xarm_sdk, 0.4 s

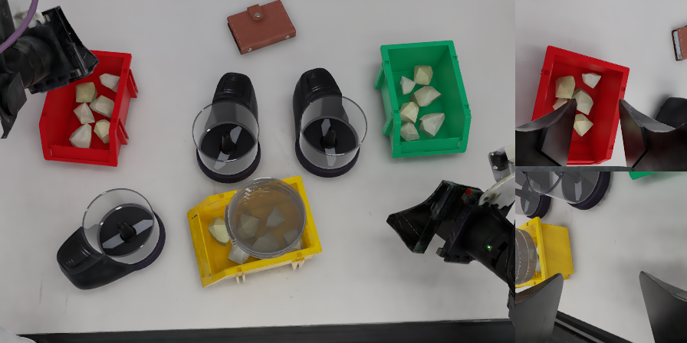R 218 -212 105, 70 44 -56, 6 -82 -56, 85. L 461 284 137, 76 -16 -64, 10 -93 35, 47. Camera -1 13 868, 36 0 -93, -1 -100 0
right.set_servo_cartesian([217.8, -212.2, 105.2, -135.0, -37.1, -27.0])
right.set_gripper_position(850)
left.set_servo_cartesian([460.6, 283.7, 137.4, 151.2, -43.6, 26.7])
left.set_gripper_position(473)

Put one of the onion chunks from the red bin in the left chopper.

left.set_servo_cartesian([467.0, 279.9, 138.7, 151.6, -42.9, 24.3])
left.set_gripper_position(471)
